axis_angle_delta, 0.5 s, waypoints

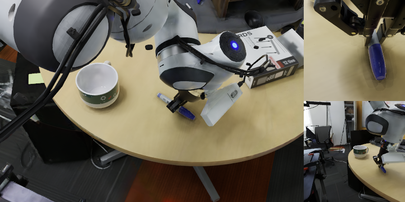R 591 -189 15, 12 36 -93, 95 -31 0, 16. Camera 31 -356 814, 55 24 -80, 40 -92 0

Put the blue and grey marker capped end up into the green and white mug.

position: -0.5 0.3 4.7; rotation: -0.67 0.18 0.72 6.2; gripper: 0.0
